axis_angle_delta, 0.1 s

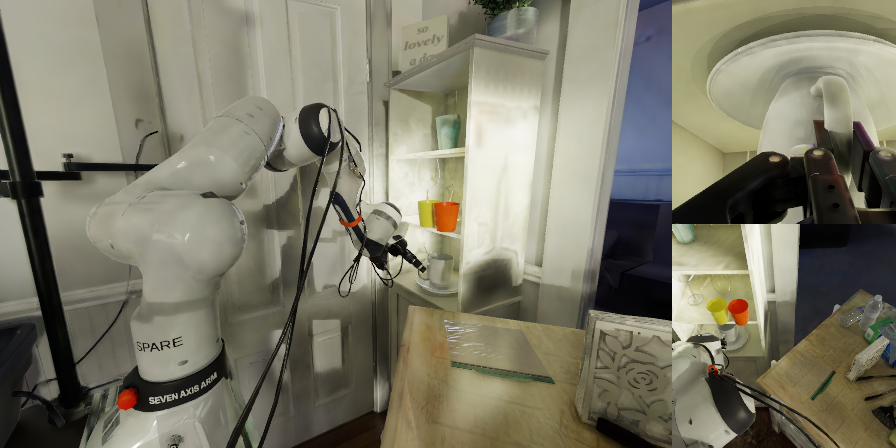R 773 195 81, 65 -30 -70, 42 91 1, 16. Camera 4 -437 452, 52 83 -20, 84 -54 -3

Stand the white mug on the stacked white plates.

position: 0.0 -0.2 0.1; rotation: -0.74 -0.65 -0.17 0.5; gripper: 0.0
